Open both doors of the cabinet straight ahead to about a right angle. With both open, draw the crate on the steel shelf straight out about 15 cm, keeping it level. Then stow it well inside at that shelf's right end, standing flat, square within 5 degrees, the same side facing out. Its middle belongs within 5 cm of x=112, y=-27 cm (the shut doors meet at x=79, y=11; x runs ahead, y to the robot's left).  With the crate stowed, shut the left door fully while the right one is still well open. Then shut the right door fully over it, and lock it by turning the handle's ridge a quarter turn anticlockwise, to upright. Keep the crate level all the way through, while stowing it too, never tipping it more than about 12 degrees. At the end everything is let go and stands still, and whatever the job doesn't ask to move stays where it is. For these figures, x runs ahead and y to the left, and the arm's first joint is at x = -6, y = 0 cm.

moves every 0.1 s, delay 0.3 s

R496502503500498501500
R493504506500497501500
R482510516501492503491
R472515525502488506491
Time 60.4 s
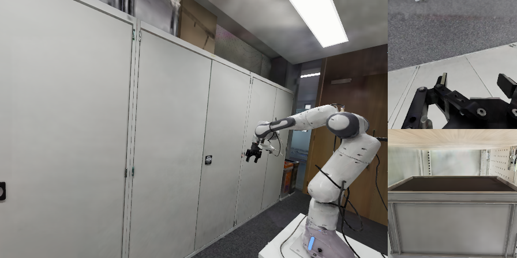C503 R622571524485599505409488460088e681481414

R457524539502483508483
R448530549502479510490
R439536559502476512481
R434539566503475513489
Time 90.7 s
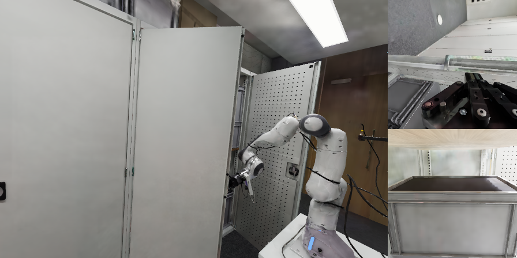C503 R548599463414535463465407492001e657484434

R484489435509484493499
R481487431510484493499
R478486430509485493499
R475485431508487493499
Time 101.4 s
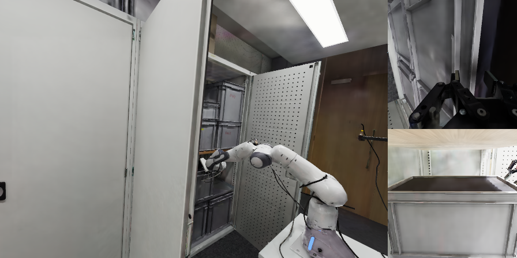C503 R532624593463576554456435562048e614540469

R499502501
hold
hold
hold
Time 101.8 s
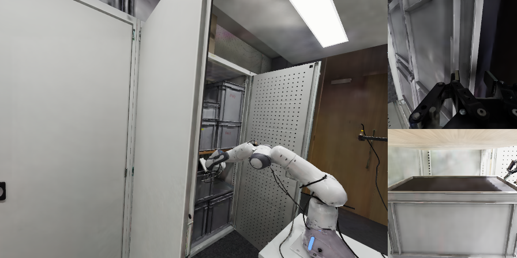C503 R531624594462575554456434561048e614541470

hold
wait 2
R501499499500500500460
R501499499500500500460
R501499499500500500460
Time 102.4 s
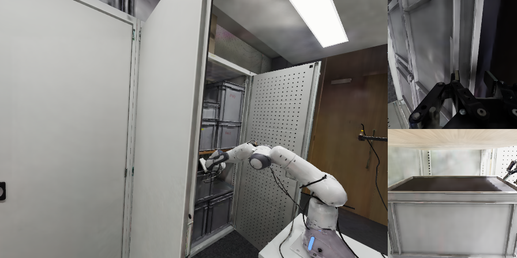C503 R530624594462575554456434561048e614542470

R501499499500500500464
R501499499500500500474
R501499500500500500483
R501499500500500500485
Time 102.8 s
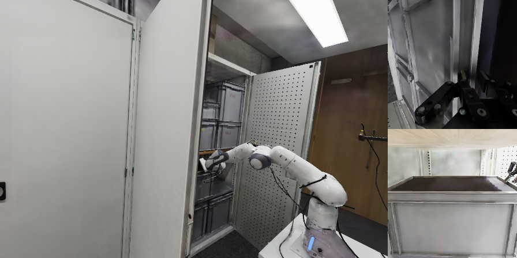C503 R530624594462575554456434561022e614542470

R501499500500500500485
R501499500500500500485
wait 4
R501495500
R501491500
R501487500
R501483500
R501483500
R501483500
R500483500
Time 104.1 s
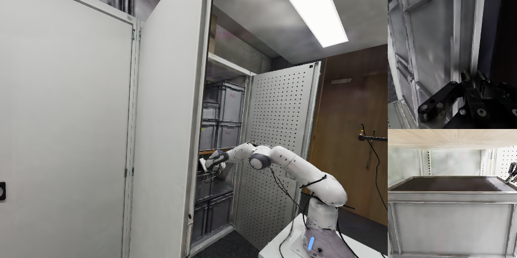C503 R530624594462575554456434561016e614542470

R500484500
R500484500
R500484500
R501484499
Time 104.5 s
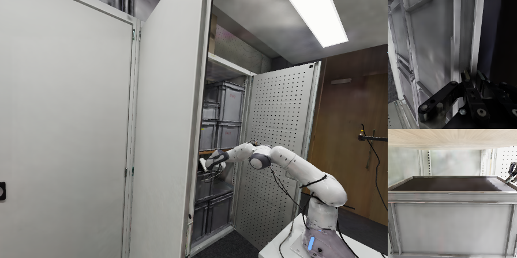C503 R531624594462576553456435562015e614541470

R502484497
R504485493
R506485489
R510485483503500502490
R514485477503500502490
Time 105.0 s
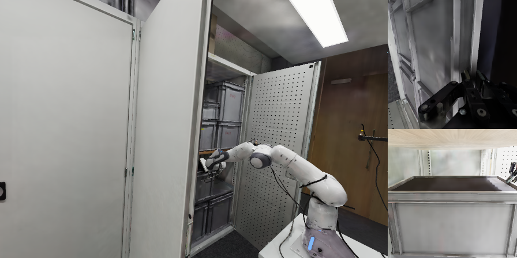C503 R532624593463577552456436563015e614540469

R519485470503499502490
R523485464503499502490
R527485458502499502490
R529485454
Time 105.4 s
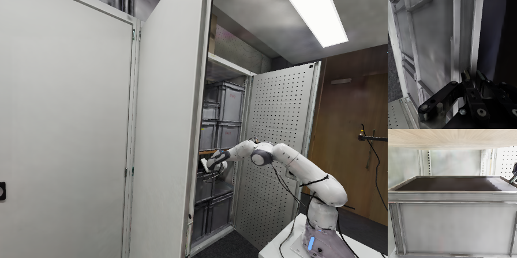C503 R535624589464577552456436563015e615534467

R530485454
R531485456
R529486461
R527486467
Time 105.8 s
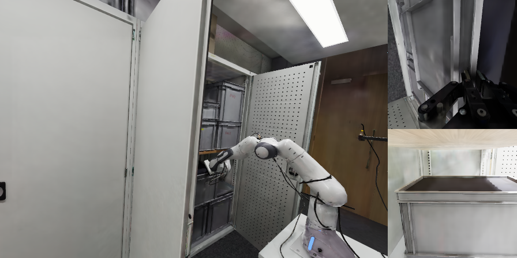C503 R542624578463577553456436563015e618524464

R522486475503500501490
R518488481503500501490
R512491489503500502490
R508494495503500502490
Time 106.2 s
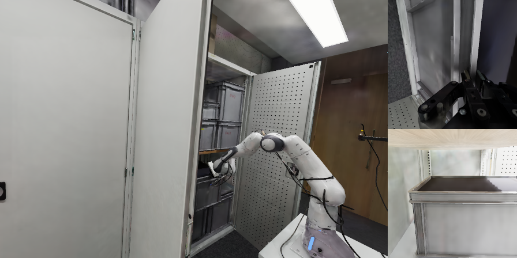C503 R549624567463577552455436563015e623515462

R505496500503501502490
R503498503503501501490
R502498504503501501490
R502498504503501501490
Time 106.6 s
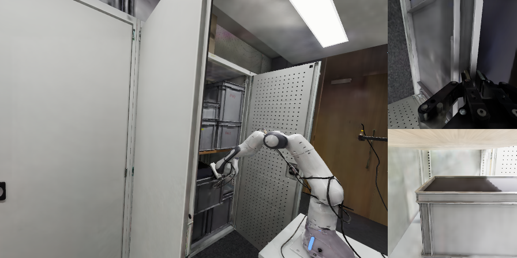C503 R552624562462577552456436563015e627511462

R502498504
R502498504
R502498504
R502498504
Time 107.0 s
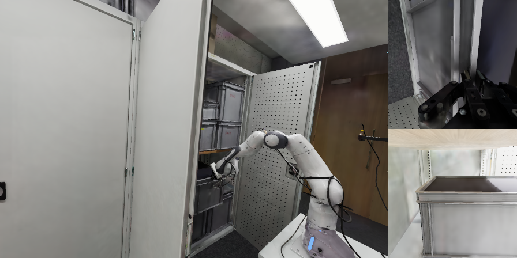C503 R552624562462577552456436562015e627511462

R502499505
R501499505
R501499505
R500499505
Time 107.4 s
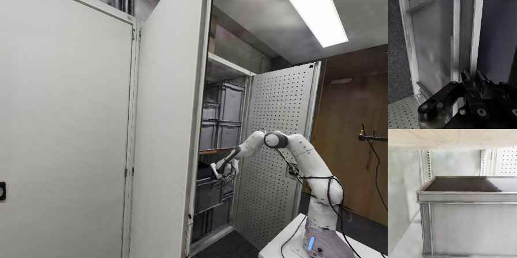C503 R552624561462576553456435562015e628511463

R500499505
R500499505
R500499505
R499499505500501500534
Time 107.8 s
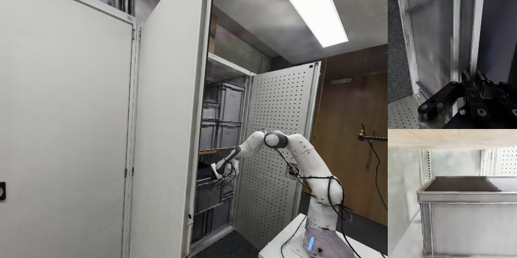C503 R553624561462576553456434561015e628511463

R499499505500501500534
R499499505500500500533
R499503501499499499524
R499506497498499499515
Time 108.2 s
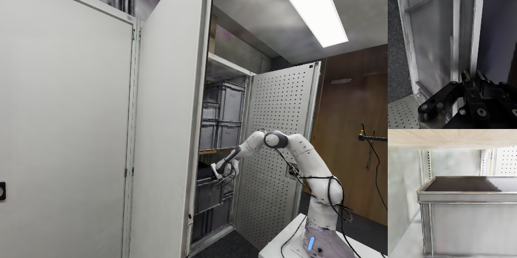C503 R553623562462575554457434561019e628511463

R499510494498499499506
R499512491497498498500
R499512490497498498500
R500512491497499499500
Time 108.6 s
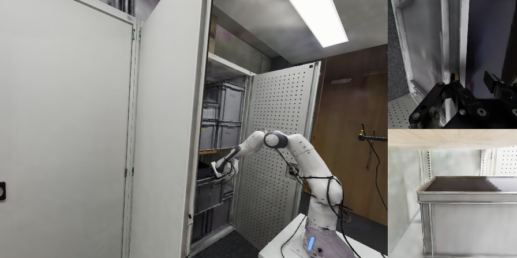C503 R553620565462573556458432560048e628511463

R501509494
R502506497
R501502499
hold
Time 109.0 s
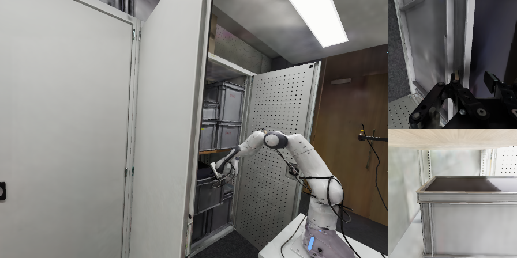C503 R552622563462574555457433561048e628511463

R502493497
R504487494
R510472488500499500500
R516459482501498499500
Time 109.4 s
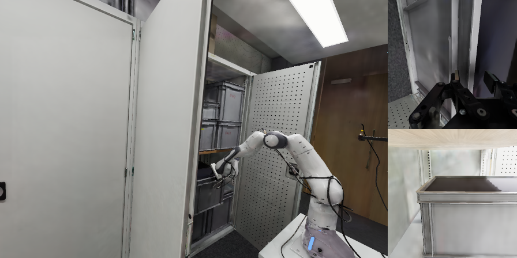C503 R553624563462575554456434561048e628511463

R521454489503493495500
R524455497505488492500
R528458513509480486500
R531460527512474482500
R534465539515469477500
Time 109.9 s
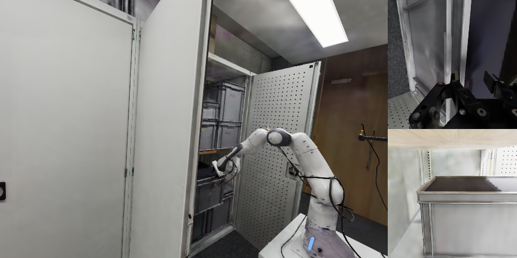C503 R555615561462574555453433558048e631506460

R535467545516466475500
R530479545515463474500
R523488544514462474500
R519499544514461473500
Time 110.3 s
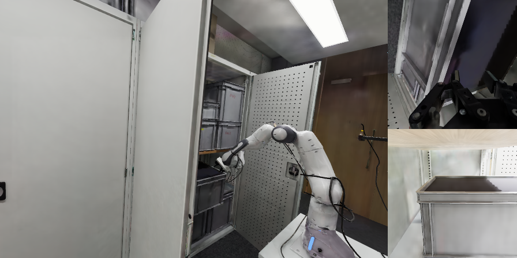C503 R564605569462575554430439536048e639501459

R516507545514461473500
R513514546513461473500
R511518548513462474500
R509516546512466477500
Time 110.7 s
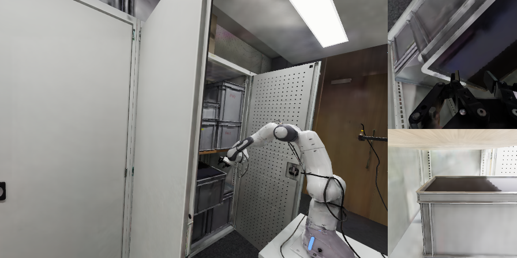C503 R574601581464579550409459498048e647500465

R507514543511470480500
R502509534508477485500
R498506527506483489500
R494502519504489494500
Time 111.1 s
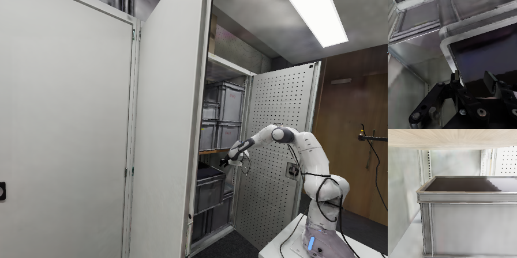C503 R581606592468583546409486462048e650505473

R493500513503494497500
R493499509502496499500
R494498508502497500500
R495498507
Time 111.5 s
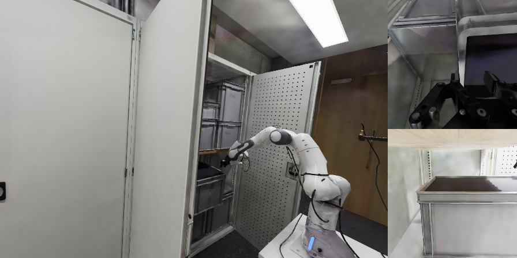C503 R583609598471584545415498448048e651509477

R496498507
R497499507
R498500505
R498501503
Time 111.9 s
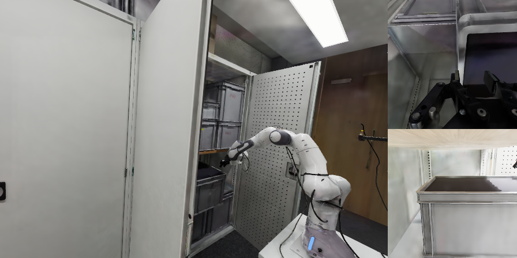C503 R582608598470584545416499446048e651510478

hold
hold
hold
hold
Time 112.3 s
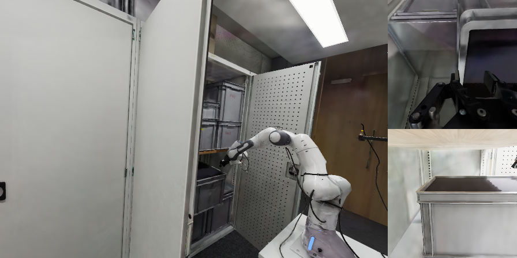C503 R581608600470584546417500445048e651511479

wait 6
R499500504501501500500
R497502509502501501500
R490506523505501503500
R484510537508501505500
R478516550511501507500
R474521557512501507500
R472528554510500506500
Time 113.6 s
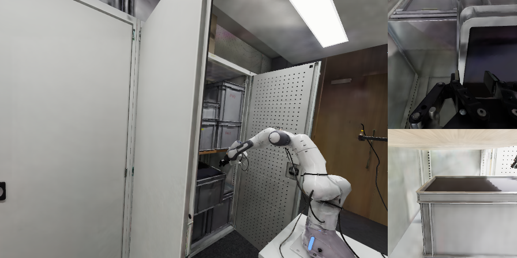C503 R580608602469583547416500445048e651513480

R472531548508500505500
R475528539506500503500
R478522531505500503500
R482517524504500502500
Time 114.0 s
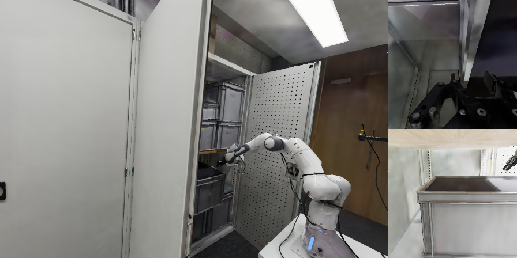C503 R576614614465578553416499446048e648525487

R486514520504500501500
R488511516
R490510513
R493508509
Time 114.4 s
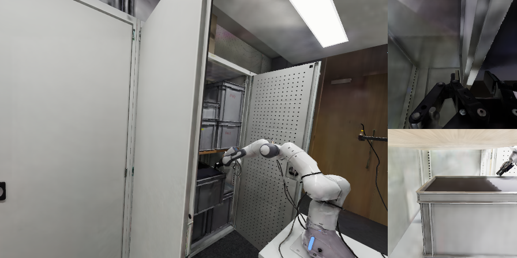C503 R571621621463575555416499446048e645537492

R495505506
R496504504
R497503503
R497503502
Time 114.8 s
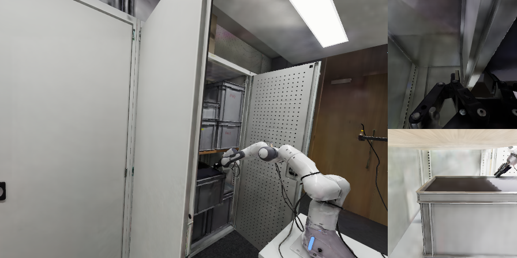C503 R569623624463574556416499446048e644543493

R497503501
R497503501
R498502501
hold
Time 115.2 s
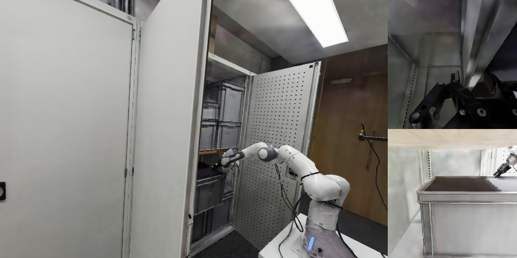C503 R569623625463574557416499446048e643544493

hold
R501501500
R501501499
R501502499
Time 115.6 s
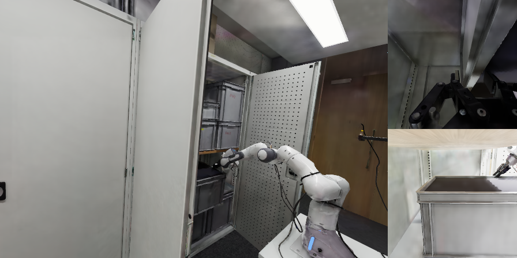C503 R568624625463574557416501445048e643545493

R501502499
R501501499
R501501499
R501501499
R501501499499500500460
R501501499499500500460
R501502499499500500460
R502503499499500500465
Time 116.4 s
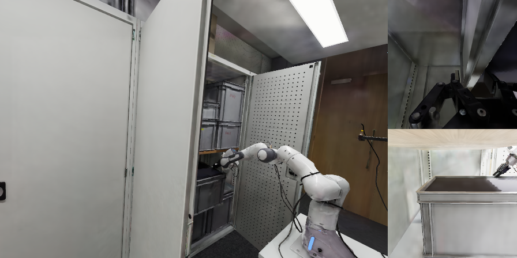C503 R568623625463574557416501445047e642545493

R502503499499500500474
R503502500500501500483
R504502500500501500485
R504502500500501500485
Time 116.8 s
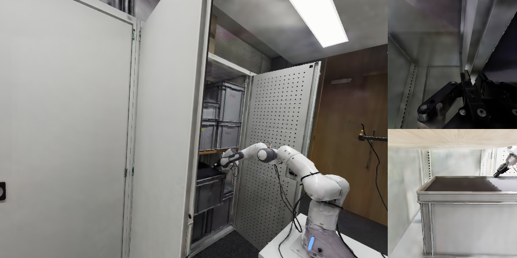C503 R568623625463574556416500445016e642545493

R504502500500501500485
R504502500
R504502500
R504502500
R504502500
R504496500
R504489500
R504485500
R504481500
R504481500
R504481500
R504481500
R504481500
R504481501
R503482501
R502482503
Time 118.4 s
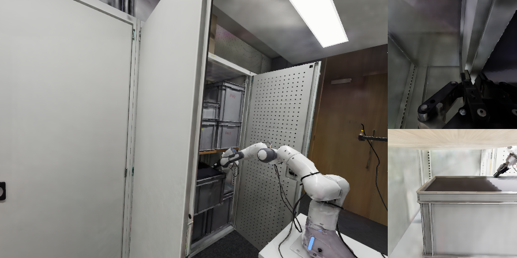C503 R568623625463574556416500445016e642545493

R500482504
R498483505503500502490
R497484506503500502490
R498494506503500502490
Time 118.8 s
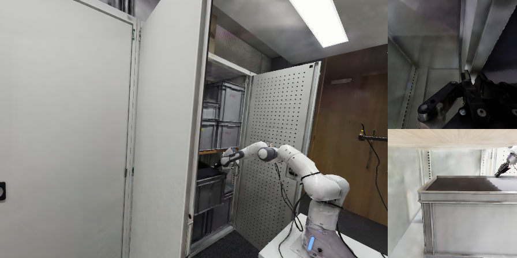C503 R569623623465576555416500446016e643542492

R499503507502500502490
R505505509502500502490
R510504511502500502490
R519503515503500502490
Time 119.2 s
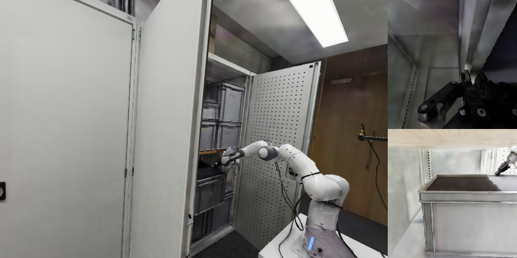C503 R570621624465576555416501446016e643541492

R525501518503500502490
R533500521503499502490
R538499524503499502490
R545497526503499502490
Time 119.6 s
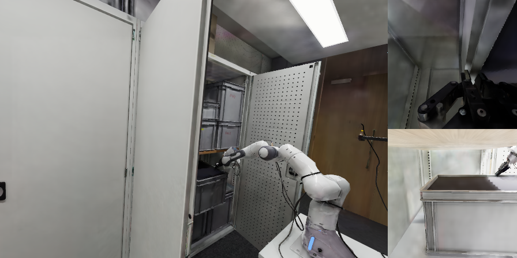C503 R573622625466576555415500447016e645541493

R549497528503500503490
R552497529503500503490
R553497530503500503490
R554497530503500503490
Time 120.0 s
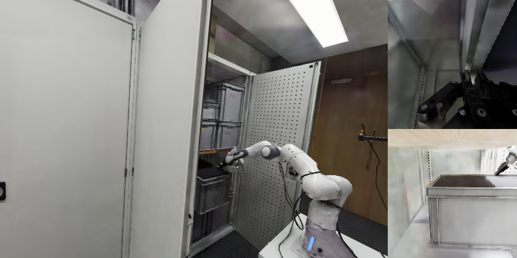C503 R586623630466577555415501447016e651541495

R553497531503500503490
R500500500500500500490
R500500500500500500490
R489501497
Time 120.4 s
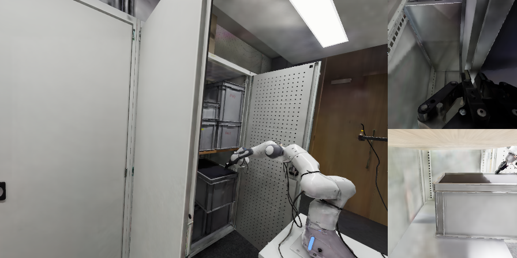C503 R604622636467577555414501448016e660540497

R488501497
R489502498500500501519
R489503498500500501519
R490503498500500501519
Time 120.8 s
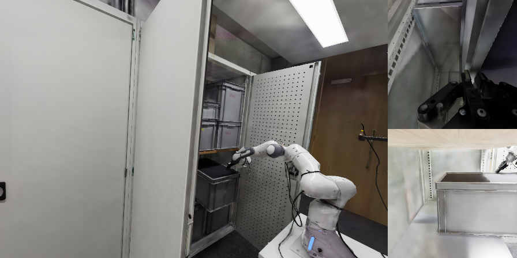C503 R609622636469577556414502449015e662539497

R489513495498499501510
R492527492497499500500
R496533492496499499500
R499527496
